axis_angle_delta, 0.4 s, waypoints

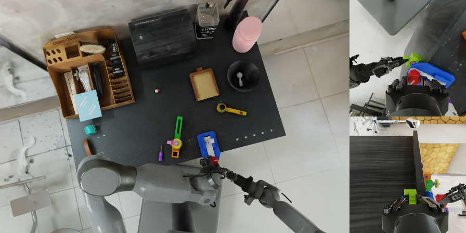R 359 -85 -52, 37 93 -1, -3 2 100, 18. L 386 -73 32, 29 -23 -93, 63 77 1, 35. Camera 421 114 1150, 12 1 -99, 14 -99 1

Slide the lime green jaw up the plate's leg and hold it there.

right position: 0.5 0.0 0.4; rotation: 0.30 -0.64 -0.71 0.7; gripper: 0.4
left position: -0.4 0.2 -0.4; rotation: 0.00 -0.01 -1.00 18.2; gripper: 2.1
